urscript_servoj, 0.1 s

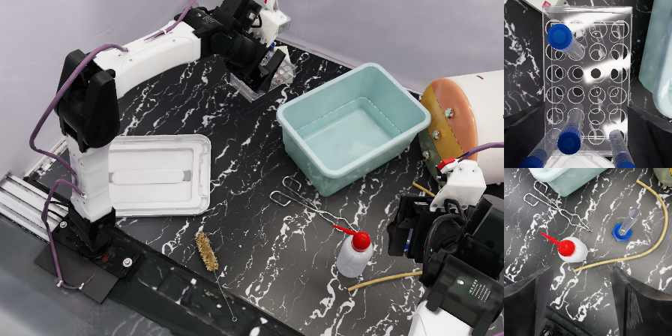R joints -5 51 64 -55 -31 -17, 228 -244 269, 68 45 -57, 49 -87 -10, 62. L joints -14 107 96 -39 3 4, 460 178 178, 62 -22 -76, -34 -94 0, 73. Camera -191 -185 975, 46 27 -85, 50 -87 0
servoj([-0.0904, 0.8865, 1.1105, -0.9620, -0.5495, -0.2890]) # right
rq_move(80) # right
servoj([-0.2434, 1.8729, 1.6813, -0.6892, 0.0552, 0.0721]) # left
rq_move(48) # left

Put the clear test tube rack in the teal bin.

servoj([-0.0760, 0.9016, 1.0671, -0.9679, -0.6106, -0.4180]) # right
servoj([-0.3113, 1.9352, 1.8411, -0.7605, 0.0245, 0.0210]) # left
rq_move(165) # left
